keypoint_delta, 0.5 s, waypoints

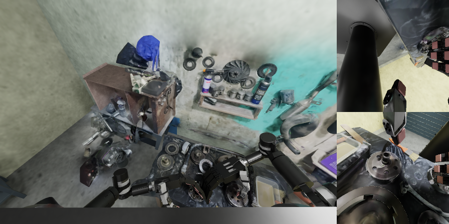R 334 835 205, -26 8 -96, -60 77 22, 114, tips -36 85 166, 54 207 224, 48 234 200, 52 252 167. L 70 832 153, 66 -42 -62, -68 -69 -26, 114, tips -31 -93 163, 44 -214 209, 36 -239 184, 35 -256 151. Base. Camera 914, 0 71 71, 100 0 0

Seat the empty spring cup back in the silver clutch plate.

R501490500496504500500496500t500500500i500500500m503500500r499500500 L490480495503503501497497499t500500500i499500500m500500500r499500500 B499501500
